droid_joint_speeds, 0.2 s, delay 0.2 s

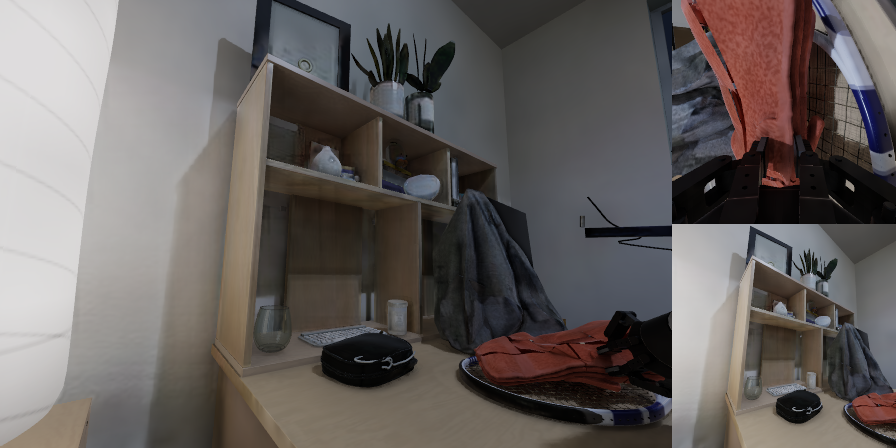R joints -209 -46 137 -238 -112 104, 491 -223 82, 51 -71 -49, -28 40 -87, 21. Camera 581 506 239, 60 -79 15, -80 -60 3

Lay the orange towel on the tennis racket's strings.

[-0.01, 0.04, -0.01, -0.03, 0.01, 0.00, 1.00]
